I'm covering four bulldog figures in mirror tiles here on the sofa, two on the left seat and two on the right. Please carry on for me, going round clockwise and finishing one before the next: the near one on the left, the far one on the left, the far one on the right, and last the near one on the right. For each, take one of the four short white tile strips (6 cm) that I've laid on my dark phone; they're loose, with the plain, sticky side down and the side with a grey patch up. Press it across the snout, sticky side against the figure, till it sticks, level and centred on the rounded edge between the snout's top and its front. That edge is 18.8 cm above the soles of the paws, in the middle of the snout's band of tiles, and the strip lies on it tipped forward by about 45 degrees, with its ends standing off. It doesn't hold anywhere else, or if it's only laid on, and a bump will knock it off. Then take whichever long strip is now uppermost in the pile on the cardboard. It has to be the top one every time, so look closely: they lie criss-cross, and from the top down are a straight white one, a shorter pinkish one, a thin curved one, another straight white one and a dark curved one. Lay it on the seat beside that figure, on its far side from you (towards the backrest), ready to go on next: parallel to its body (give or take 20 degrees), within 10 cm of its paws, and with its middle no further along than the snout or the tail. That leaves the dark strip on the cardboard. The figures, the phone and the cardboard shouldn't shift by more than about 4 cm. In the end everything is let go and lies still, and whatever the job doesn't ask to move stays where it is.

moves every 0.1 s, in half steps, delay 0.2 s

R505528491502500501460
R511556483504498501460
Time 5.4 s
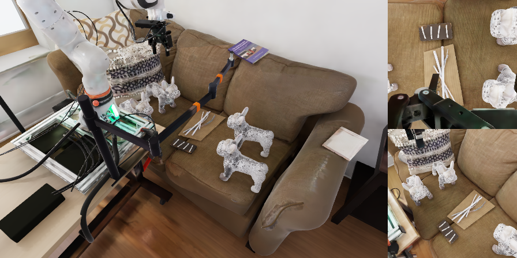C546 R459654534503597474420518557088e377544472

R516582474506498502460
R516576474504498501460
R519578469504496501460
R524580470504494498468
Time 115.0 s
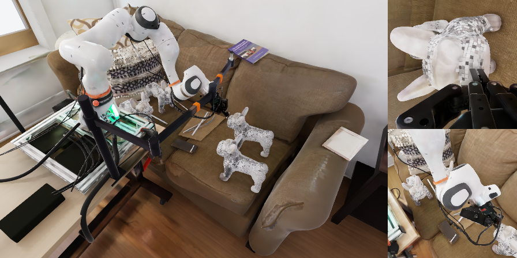C546 R552733508564570469435571526005e435618548

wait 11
R500502497
R501504496
R504508495
R508514493
R509516492
R512520492
R513522493
R515524494
R518524497
R517526495
R515524494
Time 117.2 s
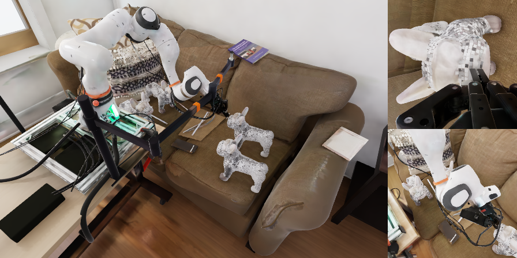C546 R553734508564570468435571525005e436618548

R512522494
R511522496
R511520496
R511520496
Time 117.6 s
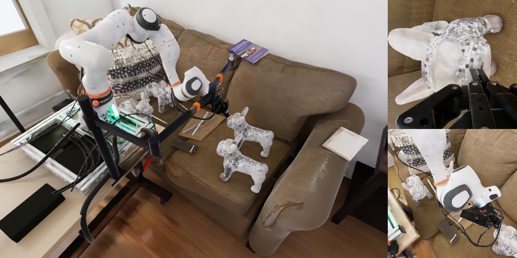C546 R553734508564570468435571525005e436619547

R507518498
R501514498
R501514498
R501514498
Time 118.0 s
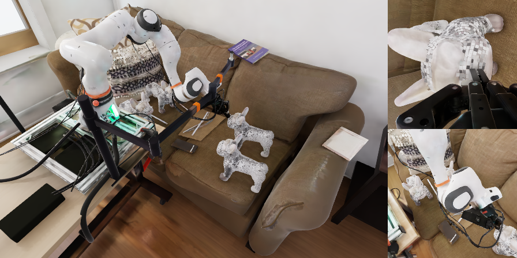C546 R554735507564570469435571526005e437620547

R501514498
R497506500499500502519
R496498502499500502520
R492492504499500502519
R489486507499500502510
R474468513
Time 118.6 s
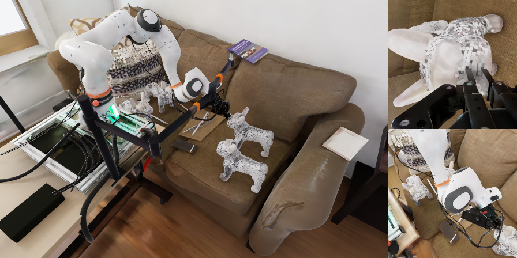C546 R554736507564570469435571526019e437620547

R461452520
R447432540
R438414558
R445424546
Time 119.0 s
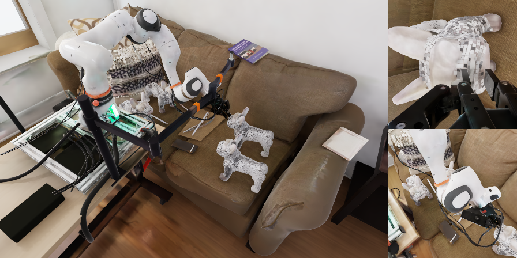C546 R553735509564570469435571525025e436619548

R453444526
R465462502500506503500
R473474489
R478478485
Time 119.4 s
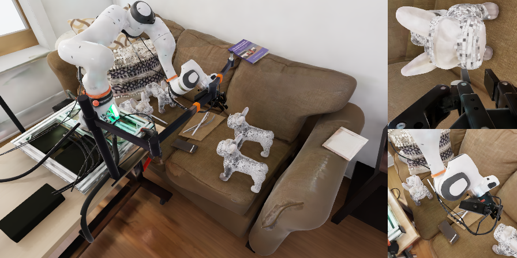C546 R549728517565570470434572524025e430613552

R482478491
R484478497
R488482503
R490488502
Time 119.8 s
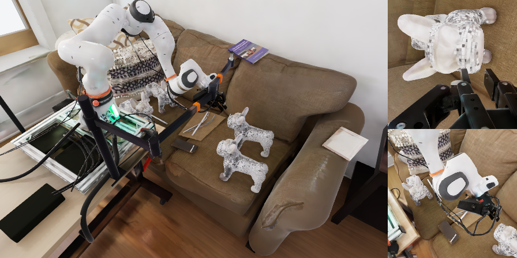C546 R547726515564570469435571525025e429611552

R496496502
hold
R504502498
R504502498
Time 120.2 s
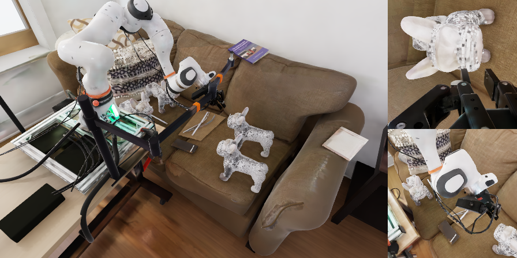C546 R546724515564571469435571526025e427608552

R506502499
R506502499
R506504499
R506504499
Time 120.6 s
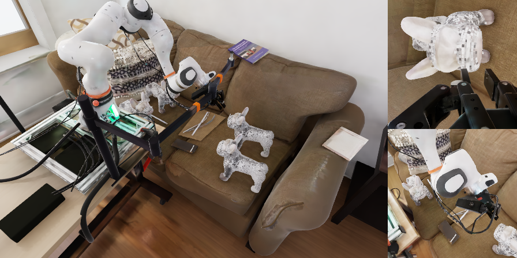C546 R545724515563571468434571526025e427608552

R506504499
R506504499
R506504499
R506504499
R504504501
R504504501
R503502503
R503502503
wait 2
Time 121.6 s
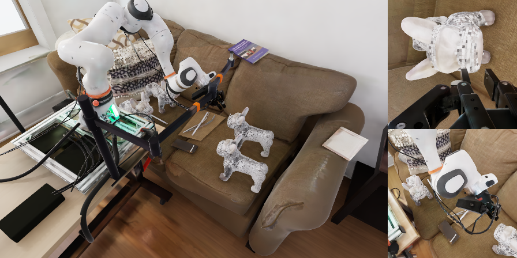C546 R546725515564570468434571525025e428609552

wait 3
R472512500507504508500
R443524498512510514500
R420532497518514519500
R402536498521518525500
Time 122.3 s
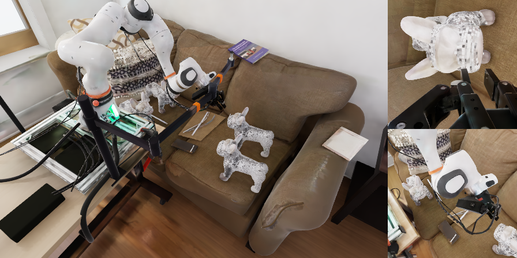C546 R546726515563571468434570526025e428609552

R392532500526522528500
R398524503524520527500
R397524504526522528500
R394526505526522531500
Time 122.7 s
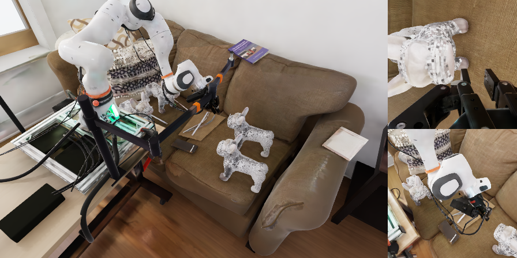C546 R535733514554578470430562536025e431604548

R405520506523518529500
R404524505525520530500
R404524505526522531500
R418518506522518528500
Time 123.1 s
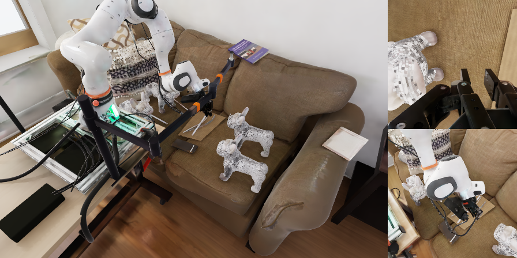C546 R524739513542587474428549549025e437596541

R425516507520516526500
R431514506518516525500
R433516507518514525500
R442508505515510520500
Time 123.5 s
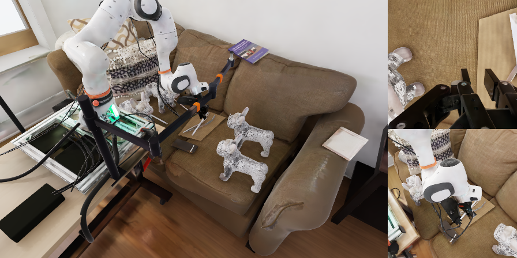C546 R516745513530594481428535560025e444591530

R449506503512508517500
R452504502509506518500
R452504505509504518500
R455502505507504516500
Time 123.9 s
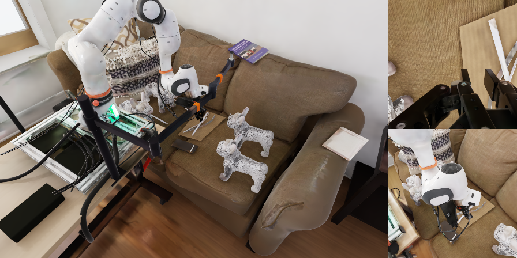C546 R511748514521597487430525567025e449589521

R461502504506504515500
R462502503506504515500
R462502506507502513500
R468500505506500512500
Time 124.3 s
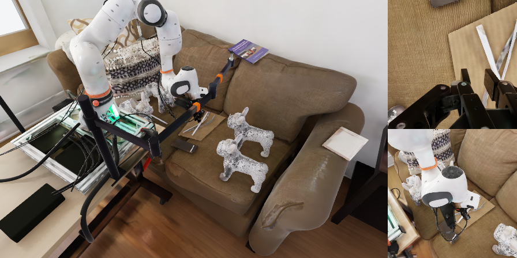C546 R508750514515598490432518571025e452589516

R475496503502498510500
R478492502499498507500
R479490504499496507500
R478490505498496506500
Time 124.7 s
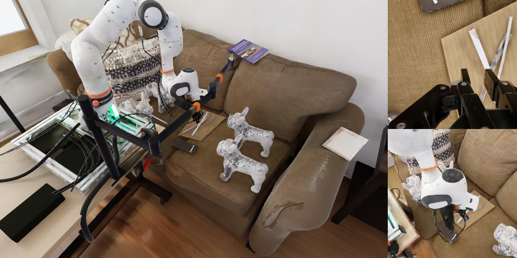C546 R506752514512599493433514573025e453589512

R479492504498496506500
R483492502
R484492500
R486494499
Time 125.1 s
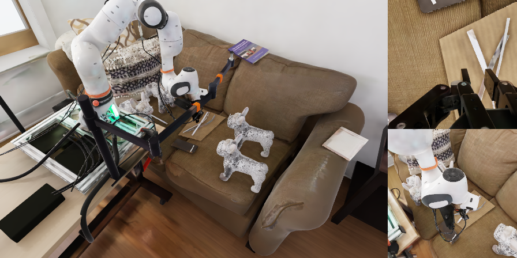C546 R505751514511599493432513572025e453588512

R488496498
R493498499
hold
hold
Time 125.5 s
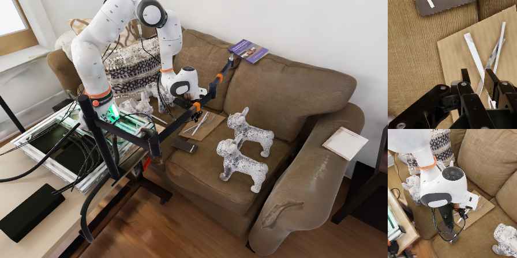C546 R503750514510599492431512571025e452587511

hold
R503502503
R503502503
R504502501
R504502501
R503502500
R503502500
R503502500
R504502498
